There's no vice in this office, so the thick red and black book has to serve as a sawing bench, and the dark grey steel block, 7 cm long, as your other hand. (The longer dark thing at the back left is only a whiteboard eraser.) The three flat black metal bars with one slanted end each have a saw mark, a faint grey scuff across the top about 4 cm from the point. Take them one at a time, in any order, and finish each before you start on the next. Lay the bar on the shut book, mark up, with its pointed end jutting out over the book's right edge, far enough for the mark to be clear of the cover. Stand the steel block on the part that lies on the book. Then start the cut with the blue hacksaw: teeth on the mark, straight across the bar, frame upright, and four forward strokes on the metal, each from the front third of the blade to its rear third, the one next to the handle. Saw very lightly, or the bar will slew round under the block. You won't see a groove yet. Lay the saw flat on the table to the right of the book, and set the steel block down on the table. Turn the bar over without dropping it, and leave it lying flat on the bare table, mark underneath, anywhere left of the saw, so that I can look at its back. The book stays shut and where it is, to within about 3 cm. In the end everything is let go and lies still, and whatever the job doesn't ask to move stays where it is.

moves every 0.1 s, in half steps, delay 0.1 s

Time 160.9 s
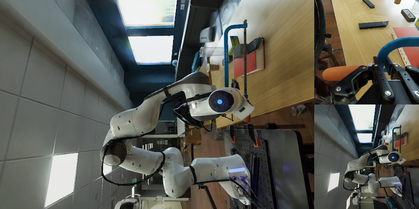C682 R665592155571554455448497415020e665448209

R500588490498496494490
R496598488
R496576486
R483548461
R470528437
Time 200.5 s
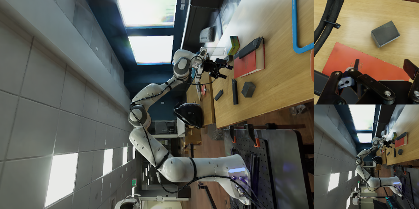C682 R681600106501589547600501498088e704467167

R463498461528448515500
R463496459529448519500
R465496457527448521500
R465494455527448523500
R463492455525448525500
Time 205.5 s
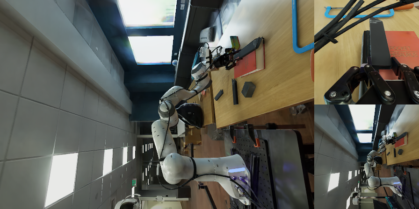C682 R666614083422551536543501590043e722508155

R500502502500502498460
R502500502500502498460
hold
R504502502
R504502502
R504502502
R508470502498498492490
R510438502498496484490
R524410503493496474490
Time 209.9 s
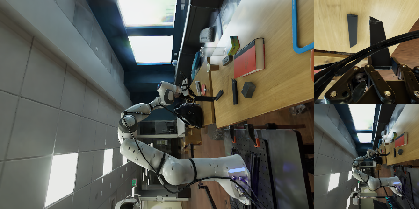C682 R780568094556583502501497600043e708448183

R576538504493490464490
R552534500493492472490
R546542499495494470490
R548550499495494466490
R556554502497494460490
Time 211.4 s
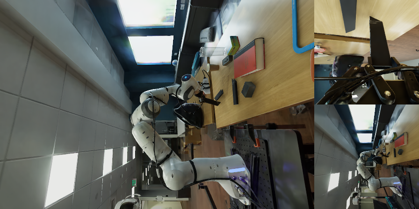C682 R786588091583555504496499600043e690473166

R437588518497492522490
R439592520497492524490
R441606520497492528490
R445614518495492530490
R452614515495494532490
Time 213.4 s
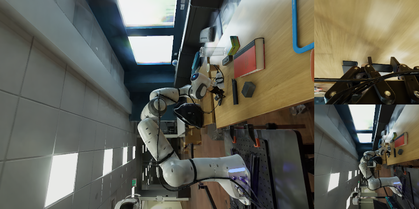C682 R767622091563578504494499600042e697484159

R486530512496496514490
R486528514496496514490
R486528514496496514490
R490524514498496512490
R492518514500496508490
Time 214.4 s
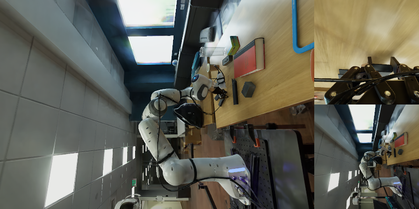C682 R765627093557582505492499600042e700485159

R498492500
R498492500
R498492500
R498492500
R500492500
R500492500
R502494502
R504494502
R504496502
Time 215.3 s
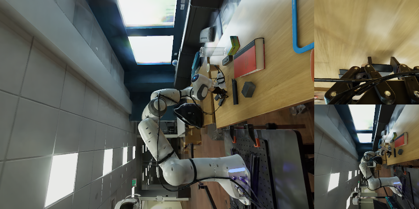C682 R765626093557582505492500600042e700485159

R504498502
hold
hold
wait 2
R502500500500500500524
R502500500500500500524
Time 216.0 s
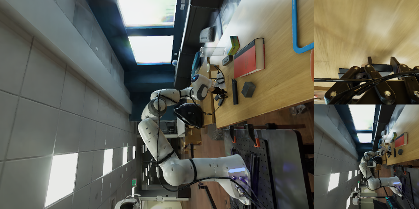C682 R765626093558582505492500600042e699484159

R502500500500500500524
R500500500500500500517
R498502500500500500507
hold
hold
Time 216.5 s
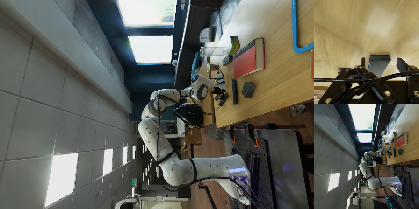C682 R765626093558582505492500600066e699483159

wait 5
R490454498
R482406497
R478376501500506502500
R478360505502510504500
R476396517506526510500
R475436527508538514500
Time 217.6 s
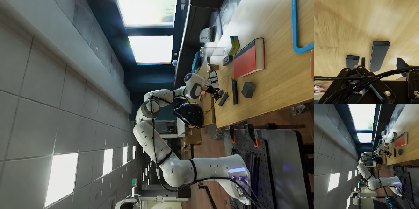C682 R763611091558582502495500600066e698474164

R475472531508548516500
R473492527507554518500
R473496523507556518500
R472494517507558520500
R474490513507558520500
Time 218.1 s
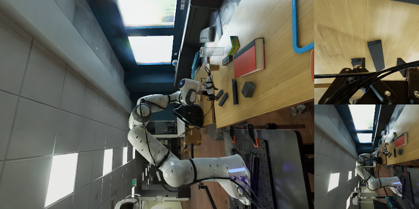C682 R757607095550586492524495597066e700464169

R472488511507558520500
R470488511505558520500
R466488511505558522500
R466488511505558522500
R466488511507558520500
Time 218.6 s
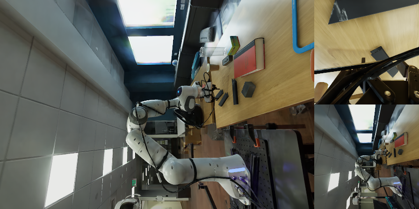C682 R752607097536592482556494583066e708459172

R468486511507558518500
R468486509506558516500
R468488509508558514500
R470490509508558514500
R472492511510558510500
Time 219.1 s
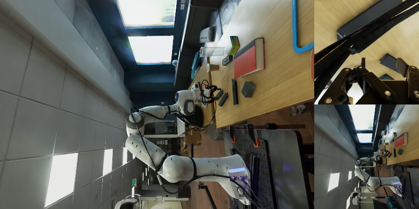C682 R745607100518596480583496556066e723456177

R476494513514558508500
R476496513514558504500
R474496511516556504500
R476498511516556504500
R476498511516556504500
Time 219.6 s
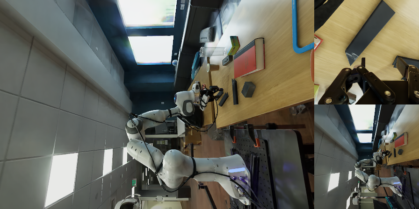C682 R741607103509598484596495526066e734455181

R476500509516554504500
R478504509516554506500
R476506507516554506500
R476510505514554506500
R480520499514550506500
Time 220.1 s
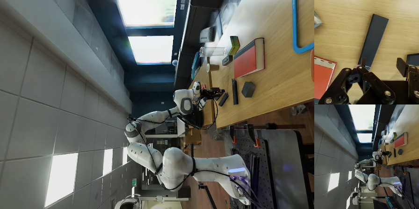C682 R735607108504600495599496487066e740455183

R482530493512548506500
R489556482508532506500
R495574476504520506500
R503584472502510504500
R507576472500506502500
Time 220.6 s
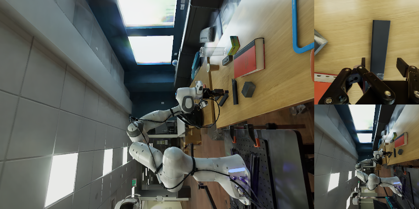C682 R732613109501600501595499468066e743459181

R507568470
R507556468496504500500
R507548468494504500500
R507540468494504500500
R507536470492504500500
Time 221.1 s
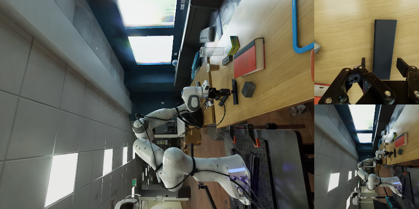C682 R732623109500600504594501467066e744467176

R507534472492502498500
R507528474492502498500
R505520480494502498500
R504512486494500500500
R506508486494500500500
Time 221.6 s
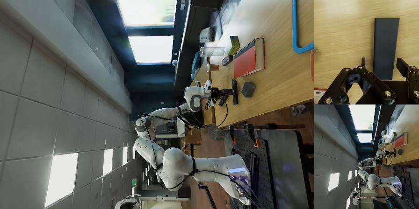C682 R732626109500600503594501466066e744469174

R506506486494500500500
R506506486494500500500
R506506486492500500500
R506506486492500500500
R506506486494500500500
R504508490
R500506492
R500504492
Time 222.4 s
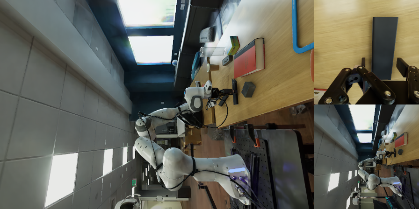C682 R732627108500600501594501466066e745470174

R502504492
R502502492
R502500494
hold
hold
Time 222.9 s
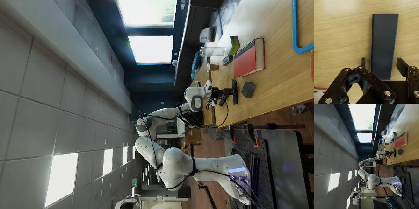C682 R732627107500600500594501466066e745471173

hold
hold
R500500502500500498460
R500500502500500498460
R500500502500500498460
R500500502500500500460
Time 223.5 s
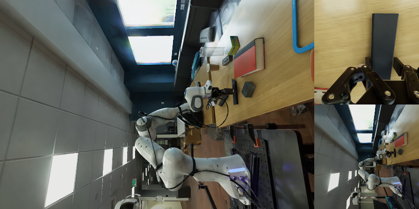C682 R732627107500600500594500466043e745471173

R500498502500500500460
R502498502500500500460
R502498502500500500460
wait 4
R500454502
R498410502
R488380502500506500490
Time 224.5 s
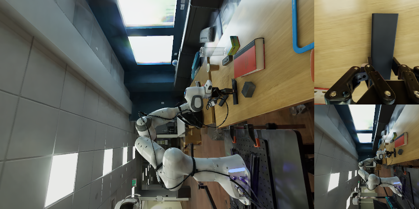C682 R732626106500600500594500466043e744469174

R480364509502514500490
R464378515504524498490
R451402520506532498490
R433434518506542500490
R420458512506548502490
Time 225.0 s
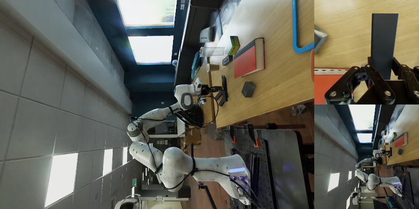C682 R727607103501600497590498456043e741458181

R414474509506552502490
R414482503506554502490
R414484499506556500490
R412484495506556498490
R412486489504558498490
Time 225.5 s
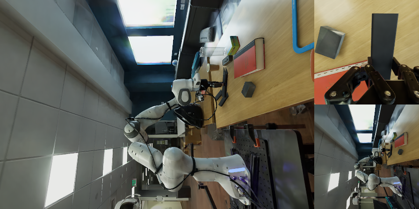C682 R710603103499600498572499430043e737456181

R413486483504558498490
R415490479504558498490
R415494477504558498490
R415498475502558498490
R413502475502558500490
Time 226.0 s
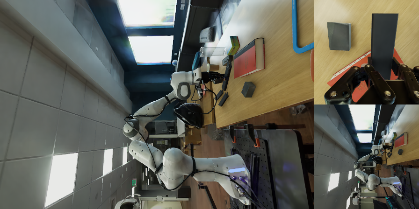C682 R692600101500600498541498409043e732457178

R411506475504556500490
R411508475504556500490
R411508473504556500490
R411510471504558500490
R411510471502558500490
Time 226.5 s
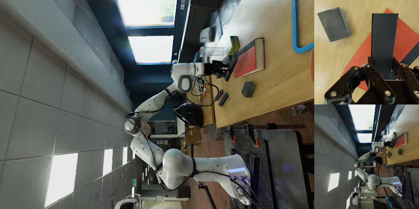C682 R677601098500600498511498401043e728461173

R411510471502558500490
R411510471502556500490
R411508471504556498490
R413512471504554498490
R421514472504550498490
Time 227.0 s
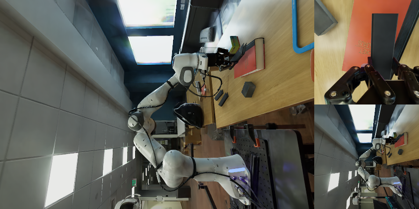C682 R660603095499600498477498403043e723467168

R441514476502540500490
R463524479502526500490
R483530482504516500490
R494534484504512500490
R498534486504508498490
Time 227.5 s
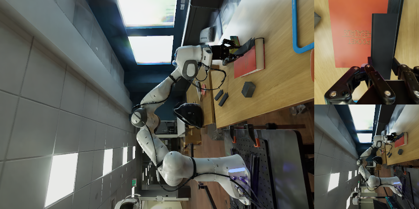C682 R651607093499600498459498409043e719473163

R498528486502508498490
R496524486502506498490
R494520486500506498490
R496518486500506500490
R496518486500506500490
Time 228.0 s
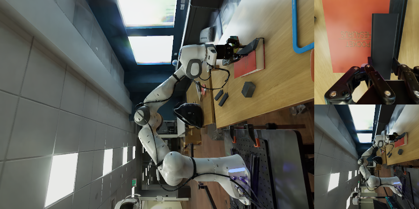C682 R651612093499600499457499410043e718477161

R496512486
R496506486
R496502484
R496500484
R496500486
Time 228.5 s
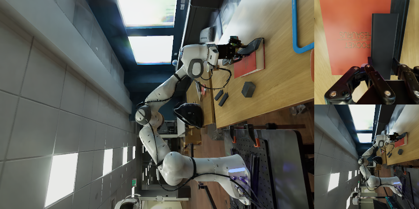C682 R650614093499600500456499410043e718479161

R496500486
R496500490
R498500494
hold
hold
